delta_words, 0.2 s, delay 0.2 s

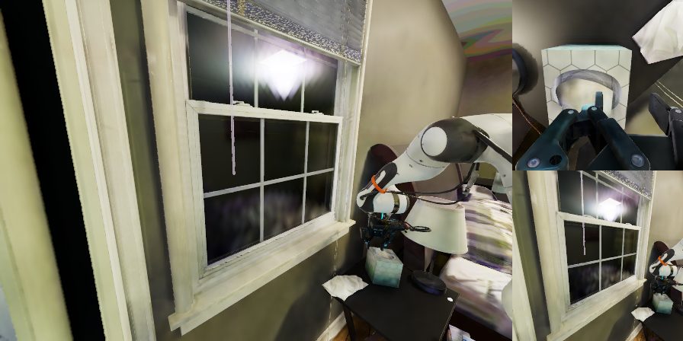R 582 545 787, 0 100 -2, -97 1 25, 57. Camera 706, 0 20 98, 100 0 0

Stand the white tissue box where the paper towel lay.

R right 2 down 32 away 3 tipaway 1 ccw 1 open 1
